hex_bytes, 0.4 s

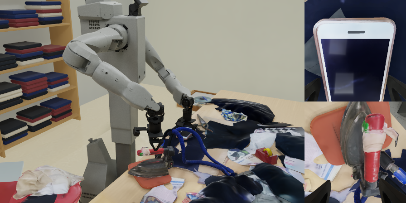R 11 682 1249, -2 98 20, -14 -20 97, 65. L 227 844 1718, -2 100 -4, -86 0 52, 89. Base. Camera 881, 0 34 94, 100 0 0

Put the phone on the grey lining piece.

80080080080080080046581480D80C800800800005800800800
